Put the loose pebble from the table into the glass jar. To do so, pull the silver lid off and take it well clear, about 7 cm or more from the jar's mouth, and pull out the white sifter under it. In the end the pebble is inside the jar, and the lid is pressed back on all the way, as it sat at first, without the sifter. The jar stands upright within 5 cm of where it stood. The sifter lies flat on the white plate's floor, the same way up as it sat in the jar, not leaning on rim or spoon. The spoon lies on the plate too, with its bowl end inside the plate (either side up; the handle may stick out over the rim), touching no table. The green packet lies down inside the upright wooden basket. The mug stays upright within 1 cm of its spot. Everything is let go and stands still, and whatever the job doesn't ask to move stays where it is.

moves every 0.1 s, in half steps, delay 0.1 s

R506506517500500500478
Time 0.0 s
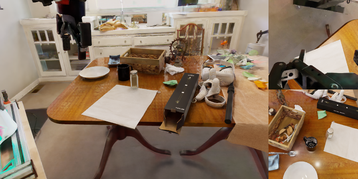C528 R451536375483599502430486570087e349438347

R512514534499500498478
R527530580500502496481
R540544621499502494490
R549558652497504495500
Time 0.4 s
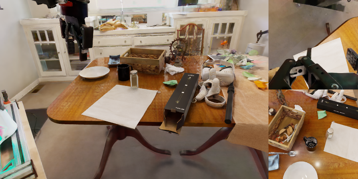C528 R453538380485599503429487569066e351438348

R555566666496504495500
R562568670496506495500
R568566669495506494500
R573564671497508493500
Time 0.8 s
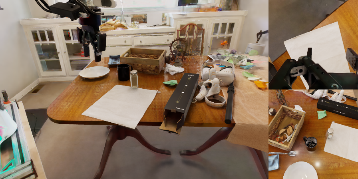C528 R459547404489599502428490569065e364434356

R574564673497508493500
R575564675497506495500
R575564675497506495500
R576566677497506495500
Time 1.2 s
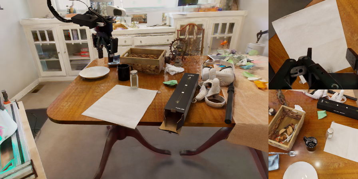C528 R467556428494600502429494570065e380434371

R577568678497508495500
R578572680497508495500
R579574679497508495500
R583584669497506495500
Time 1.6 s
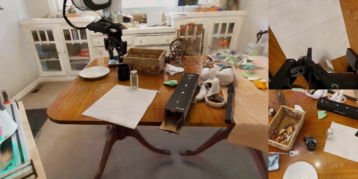C528 R475565452497600500430498571065e394440388

R586592656499506494500
R581592627500506496500
R576590603499506498500
R562570574
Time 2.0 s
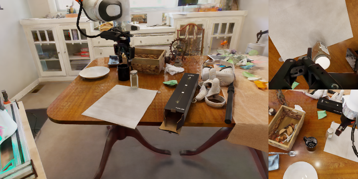C528 R485579473500600499430500571065e406453405

R549550556
R532524540
R520508528
R512496521
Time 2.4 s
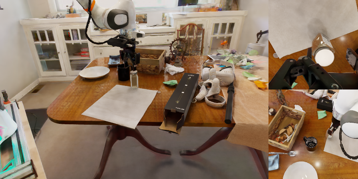C528 R490586478500600499430501572065e411460411

R508494516
R506494513
R503496512
R502498508
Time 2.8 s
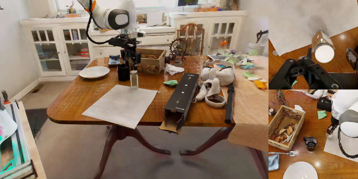C528 R491586479501600499431501572065e412461411

R501500506
hold
hold
hold
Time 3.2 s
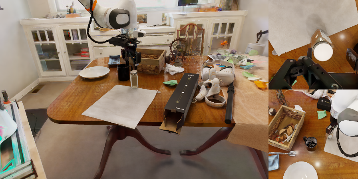C528 R491586480500600499432500573065e412462412

hold
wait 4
R512510501
R523520502500502500500
R523534502
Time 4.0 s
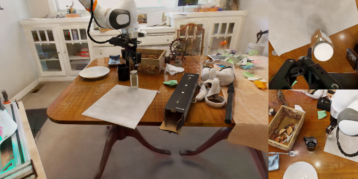C528 R492586480499600499432500573065e413463412

R517546503
R511546504
R508542507
R509526509
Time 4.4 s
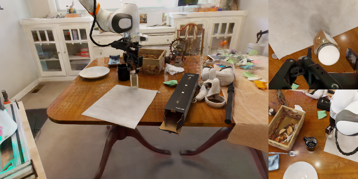C528 R493592479498600498433500574065e415466413

R509514509505498496500
R509506509505498496500
R508502507505498496500
R507502505
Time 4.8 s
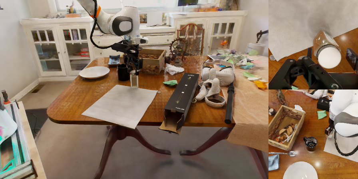C528 R493594480498600498433500574065e416467414

R507502505
R505502502501498497460
R503504501501498497460
R500502500500498500460
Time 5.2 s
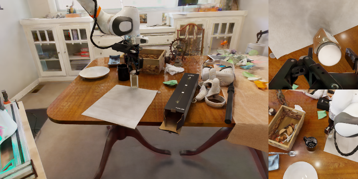C528 R494594481500600500433500574058e416467414

R499502498500498500460
R499500498500498500460
R499500498500498500460
R499500498500498500460
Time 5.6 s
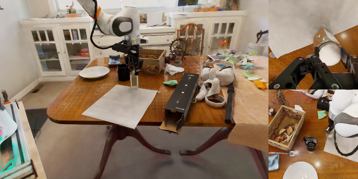C528 R494594481500600500433500574043e416468414

R499500498500500500460
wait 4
R496494497
R496490497
R496484495
R496478495
R495472494
R495468494
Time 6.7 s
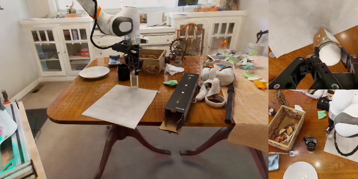C528 R494594481500600500432500574043e416467414

R492464493
R490460489
R488454488
R486452485
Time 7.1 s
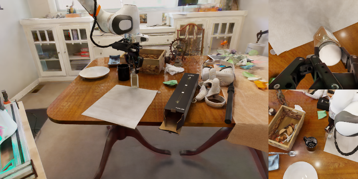C528 R495591481501600501432500574043e415466413

R485460483
R485470483
R485478483
R486484485
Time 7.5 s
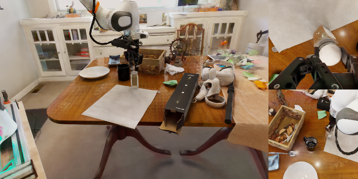C528 R495587481501600502432499574043e414464412

R489486486
R491486486
R494488492
R497494495
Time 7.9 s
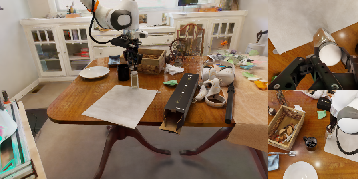C528 R493586480500600501433499574043e414463411

hold
hold
hold
hold
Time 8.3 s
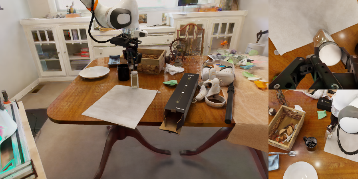C528 R493585479499600500433499574043e413462411

R503502501
R503502501
R504502500
R503502501
R504502503
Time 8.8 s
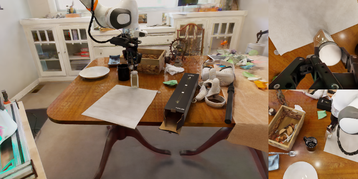C528 R493585479500600500432500573042e412461411

R504502503
R504502503
R489502490
R474502479
R438502445
R407498418
R392516405
R388532401
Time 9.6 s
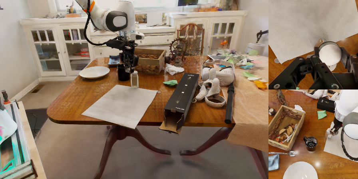C528 R486588473499600499432500574042e411459409

R411570421
R435604443
R463616469
R481618489
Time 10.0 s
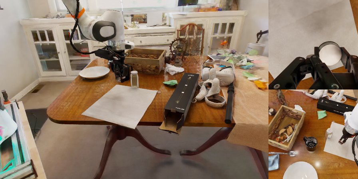C528 R474598461500600498432501574042e407455407

R494598505
R500580513
R505556515
R510542520
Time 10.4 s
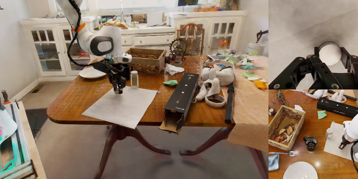C528 R471613458500600497432503573043e411461411

R511526519507500501490
R510516520507500501490
R510508520505500502490
R509506518505500502490
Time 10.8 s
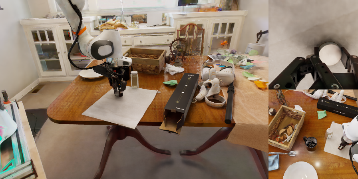C528 R471616459501600497432503573043e413463413

R509508518505500502514
R507514514505500502514
R506516513505500502514
R507518510505500502508
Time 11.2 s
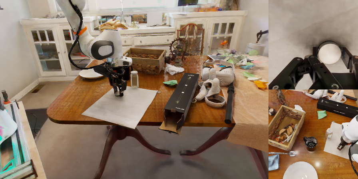C528 R472617460501600498432502574052e413464413

R507514510
R507512510
R507512510
R507512510
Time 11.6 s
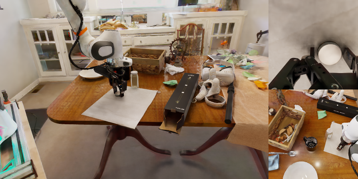C528 R472617460500600498433502574056e413464413

R507512510
R506512508
R503512507
R503512507
